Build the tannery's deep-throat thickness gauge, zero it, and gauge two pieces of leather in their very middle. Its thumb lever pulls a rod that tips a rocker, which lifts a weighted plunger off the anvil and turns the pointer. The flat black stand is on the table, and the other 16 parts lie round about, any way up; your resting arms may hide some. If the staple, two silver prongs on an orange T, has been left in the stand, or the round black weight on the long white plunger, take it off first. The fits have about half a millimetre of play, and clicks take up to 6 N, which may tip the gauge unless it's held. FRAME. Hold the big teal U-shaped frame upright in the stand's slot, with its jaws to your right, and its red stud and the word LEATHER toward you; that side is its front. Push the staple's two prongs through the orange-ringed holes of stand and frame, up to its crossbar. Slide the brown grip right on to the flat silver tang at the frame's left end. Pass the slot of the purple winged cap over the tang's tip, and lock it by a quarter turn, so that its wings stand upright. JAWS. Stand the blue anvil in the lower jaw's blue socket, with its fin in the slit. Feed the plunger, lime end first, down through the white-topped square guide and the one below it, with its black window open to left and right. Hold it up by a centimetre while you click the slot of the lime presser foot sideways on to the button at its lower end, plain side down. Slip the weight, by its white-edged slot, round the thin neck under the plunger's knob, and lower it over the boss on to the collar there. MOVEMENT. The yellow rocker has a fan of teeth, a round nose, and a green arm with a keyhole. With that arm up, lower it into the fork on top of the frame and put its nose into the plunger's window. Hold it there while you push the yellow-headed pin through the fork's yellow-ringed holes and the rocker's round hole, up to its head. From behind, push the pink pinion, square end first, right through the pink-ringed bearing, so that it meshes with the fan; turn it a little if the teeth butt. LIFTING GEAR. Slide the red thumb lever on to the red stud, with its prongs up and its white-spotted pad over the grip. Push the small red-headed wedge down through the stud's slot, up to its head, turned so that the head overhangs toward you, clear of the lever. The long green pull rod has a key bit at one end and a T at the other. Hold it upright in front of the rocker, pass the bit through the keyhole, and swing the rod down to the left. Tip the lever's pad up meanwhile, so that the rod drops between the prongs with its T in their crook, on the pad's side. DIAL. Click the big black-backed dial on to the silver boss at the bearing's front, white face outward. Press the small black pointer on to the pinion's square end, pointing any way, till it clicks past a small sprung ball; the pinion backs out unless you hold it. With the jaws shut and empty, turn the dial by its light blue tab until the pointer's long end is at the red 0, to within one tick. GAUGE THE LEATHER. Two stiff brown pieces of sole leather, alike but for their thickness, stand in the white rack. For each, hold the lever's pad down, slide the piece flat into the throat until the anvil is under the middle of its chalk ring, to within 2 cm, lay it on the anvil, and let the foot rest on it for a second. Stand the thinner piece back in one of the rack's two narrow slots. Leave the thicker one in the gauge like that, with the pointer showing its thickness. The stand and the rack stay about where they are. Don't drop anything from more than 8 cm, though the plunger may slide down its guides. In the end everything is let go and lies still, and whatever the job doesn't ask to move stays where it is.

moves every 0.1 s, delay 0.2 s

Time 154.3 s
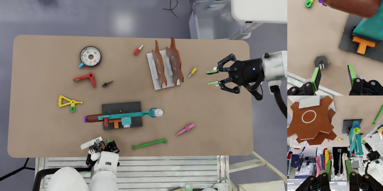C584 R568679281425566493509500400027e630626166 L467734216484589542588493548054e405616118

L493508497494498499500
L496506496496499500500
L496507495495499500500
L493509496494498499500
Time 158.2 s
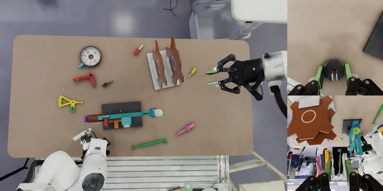C584 R568679281425566493509500400027e630626166 L458754214486596522582499557040e407615133

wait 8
L500491500
L500483500
L502470501
L505463502
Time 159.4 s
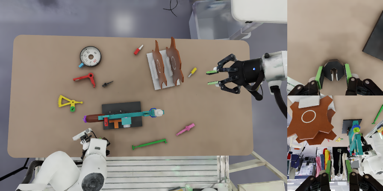C584 R568679281425566493509500400027e630626166 L458751214486596523582498557040e406615130

L508455505500500499490
L509451507
L510449507
L511449507
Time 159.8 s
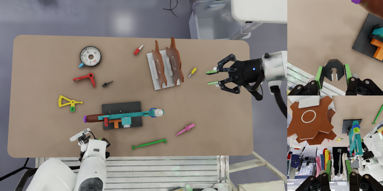C584 R568679281425566493509500400027e630626166 L460733217487596524582497557040e401615121

L512448508
L511448508
L511449508
L512450508
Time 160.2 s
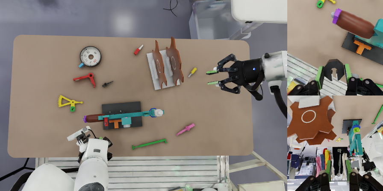C584 R568679281425566493509500400027e630626166 L465712220487596524582497557040e398616117

L514450510
L517451512
L521455516
L523457518
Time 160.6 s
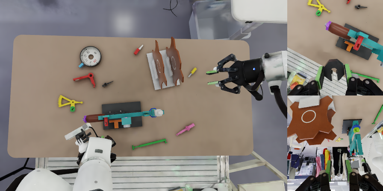C584 R568679281425566493509500400027e630626166 L470691224488596524582497557040e399616120

L525465520499499501490
L526471521
L527484523
L528491523
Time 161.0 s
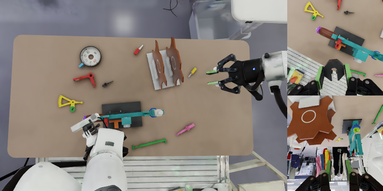C584 R568679281425566493509500400027e630626166 L481676232487597523582497557040e405615131

L521495518
L521497518499499501490
L523498520
L529501523
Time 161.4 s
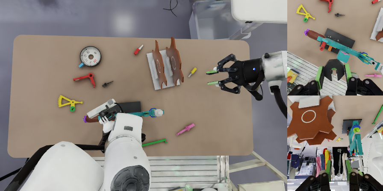C584 R568679281425566493509500400027e630626166 L489674239487597522582498557040e412616143

L529504523
L527504521500500502490
L526504521
L527509522
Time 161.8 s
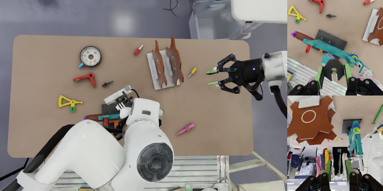C584 R568679281425566493509500400027e630626166 L502676249486597521582499557040e420622157

L523511520
L519510516
L512504509
L511502505
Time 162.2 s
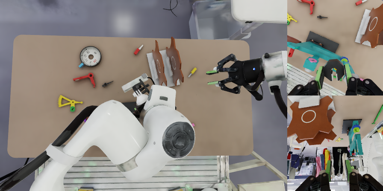C584 R568679281425566493509500400027e630626166 L512681257486597521582500557040e428629167

L511504503
L513506503500500502490
L510505503
L507501502
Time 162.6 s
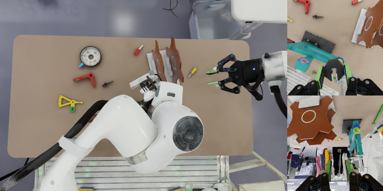C584 R568679281425566493509500400027e630626166 L515683259486597521582500557040e432633171

L504499499
L504500496
L505500494
L505500494
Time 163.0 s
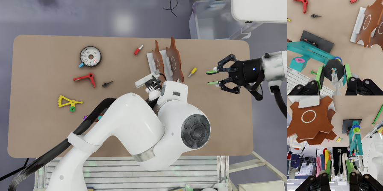C584 R568679281425566493509500400027e630626166 L519684259485597521582501557040e435635172

L502500497
hold
hold
hold
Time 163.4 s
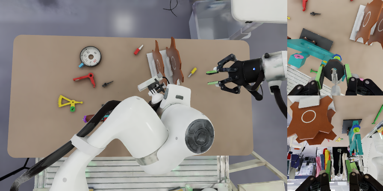C584 R568679281425566493509500400027e630626166 L520684257485597521582501557040e436635172

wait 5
L504499496501500500490
L507499491502500500490
L508499488
L506500489
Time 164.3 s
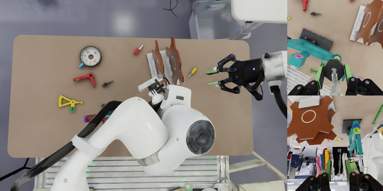C584 R568679281425566493509500400027e630626166 L521684255484596522582500557040e436635172

L505500492
L506500492
L505500493
L502500496
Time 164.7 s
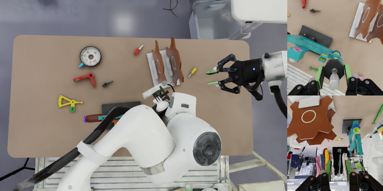C584 R568679281425566493509500400027e630626166 L524684251484596523582500557040e436634170

L501501498
L501504498
L501507498
L500505500
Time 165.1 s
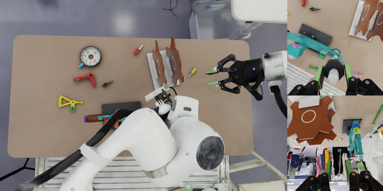C584 R568679281425566493509500400027e630626166 L525684250484596522582500557040e437634170

L499504501
L499505500
L500505499
L500503499
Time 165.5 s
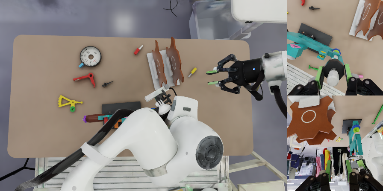C584 R568679281425566493509500400027e630626166 L525687250484596523582500557040e436634170

hold
hold
hold
L499501500500500500514
L500501500500500500511
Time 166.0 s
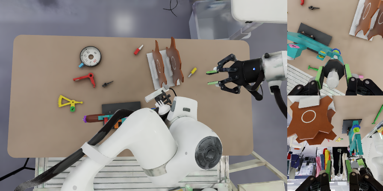C584 R568679281425566493509500400027e630626166 L525687250484596523582500557040e436634169

L500501500500500500511
L500500500500500500506
hold
hold
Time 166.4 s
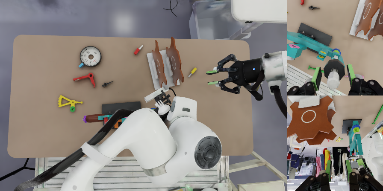C584 R568679281425566493509500400027e630626166 L525688250484596523582500557051e436634169

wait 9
R501507502501498498500 L502492498
R503514505502495496500 L503483496
R504524511503492494500 L502472494
R506528515503490494500 L499467493
R505518510501494496500 L499480496
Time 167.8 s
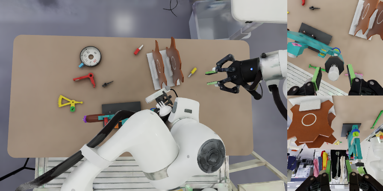C584 R569685282430570491516503401027e631628169 L525681248484596523582500557051e437634169

R505518509502493495500 L489489499501505500500
R507524510504490493500 L480494502502510500500
R504528512502491493500 L475490501502509499500
R505528514502492495500 L472492499501509498465
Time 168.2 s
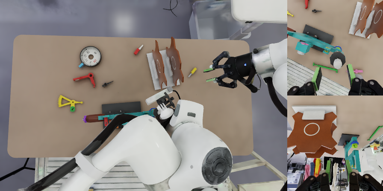C584 R571693285436575487526505404027e633633176 L523674248485596524585500553051e435633167

R509524512503491493500 L471502502501511499465
R506526512503491493500 L464505505502512499468
R501518509501494496500 L478501501502507498477
R505517509502494496500 L480501499501507498485
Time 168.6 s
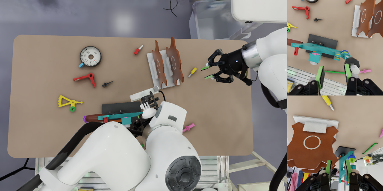C584 R573706291446582482541506409027e632641185 L508672249490595529593498537031e422622157

R509520510503492494500 L475503502501511499494
R505528512503491493500 L462502506502511498500
R501520509501495496500 L475500502502507498500
R505517509502495495500 L480502499501508499500
